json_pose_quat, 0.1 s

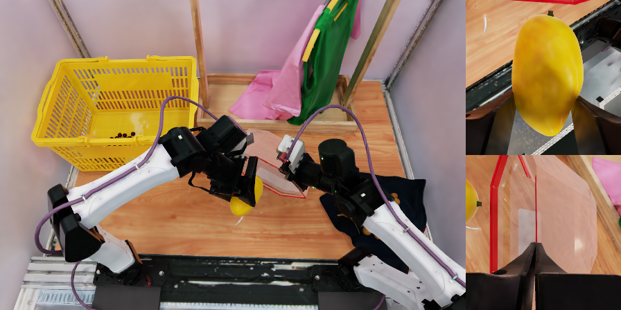R 233 -109 218, 53 71 -47, 84 -48 24, 1. L 141 -5 235, 4 -53 -85, -31 -82 49, 60. Camera -167 0 971, 51 3 -86, 3 -100 -1
{"right": {"position": [0.233, -0.109, 0.218], "rotation": [0.164, -0.707, -0.484, -0.490], "gripper": 0.001}, "left": {"position": [0.141, -0.005, 0.235], "rotation": [0.267, 0.951, -0.146, 0.063], "gripper": 0.060}}

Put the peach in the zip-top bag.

{"right": {"gripper": 0.000}, "left": {"position": [0.174, -0.029, 0.209], "rotation": [0.290, 0.947, -0.084, 0.110], "gripper": 0.049}}
